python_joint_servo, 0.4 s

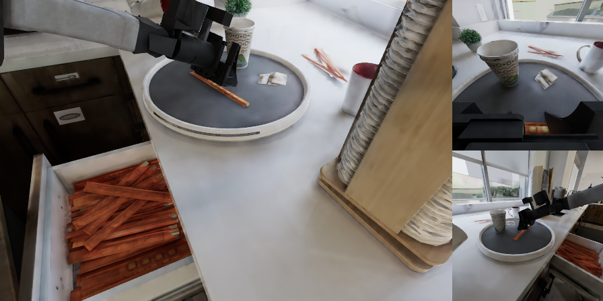R joints -1 151 127 -4 -6 -3, 693 8 48, 88 9 -47, 11 -99 0, 74. Camera 300 -493 393, 46 56 -69, 79 -62 2
arm.servo_j([-0.011, 2.633, 2.209, -0.065, -0.103, -0.057])
arm.gripper.move(0.074)

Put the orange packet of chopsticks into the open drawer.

arm.servo_j([-0.010, 2.692, 2.150, 0.024, -0.104, -0.054])
